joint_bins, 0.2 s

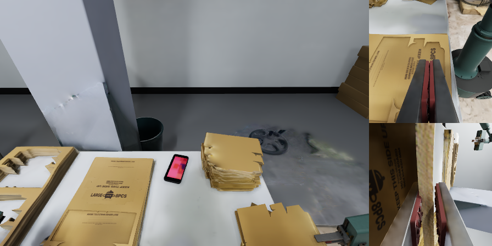R joints 125 -42 63 70 125 -85 -8, 424 -401 98, 0 95 -32, 1 32 95, 8. L joints -91 -58 58 -127 -105 110 58, 355 398 195, 3 -84 -55, -100 -3 0, 0. Base. Camera 204 -1 682, 81 0 -58, 0 -100 0

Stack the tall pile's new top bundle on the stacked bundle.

128 128 128 128 128 127 128 0 128 128 128 128 128 128 128 0 128 128 128
